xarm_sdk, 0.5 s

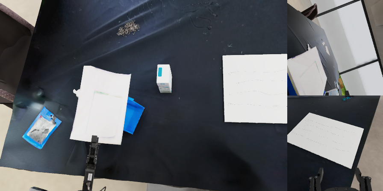R 254 -420 157, 73 32 -61, 39 -92 -1, 70. L 225 294 155, 100 -3 0, -1 -33 94, 36. Camera 152 14 858, 29 19 -94, 6 -98 -18
right.set_servo_cartesian([254.3, -420.2, 156.6, -178.9, -52.6, 22.2])
right.set_gripper_position(850)
left.set_servo_cartesian([225.4, 293.9, 155.2, 90.2, -19.3, 88.0])
left.set_gripper_position(434)

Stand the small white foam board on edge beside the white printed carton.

left.set_servo_cartesian([201.1, 345.2, 85.0, 89.7, -0.4, 88.4])
left.set_gripper_position(407)
